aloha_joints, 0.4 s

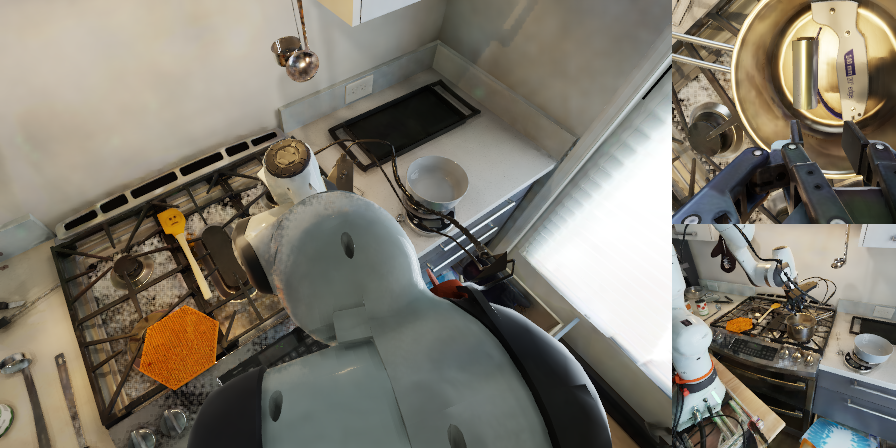R joints 5 2 -5 -138 -11 158 -66, 567 -4 190, 30 -9 -95, -92 24 -31, 35. Camera 99 36 903, 53 -12 -84, -22 -97 0
[0.096, 0.036, -0.091, -2.411, -0.188, 2.758, -1.154, 0.40]

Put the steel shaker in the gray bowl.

[0.067, 0.066, -0.097, -2.398, -0.113, 2.820, -1.288, 0.41]
